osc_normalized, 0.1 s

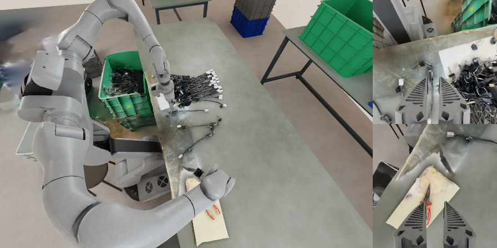R 447 -432 82, 3 0 -100, 85 52 3, 57. L 406 159 66, 12 0 -99, 19 98 2, 36. Camera 302 -506 949, 15 49 -86, 96 -29 1

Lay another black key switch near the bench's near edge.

[0.021, 0.062, -0.004, 0.001, -0.012, 0.066, 0.04, -0.017, 0.032, 0.017, 0.007, 0.010, -0.041, 0.37]
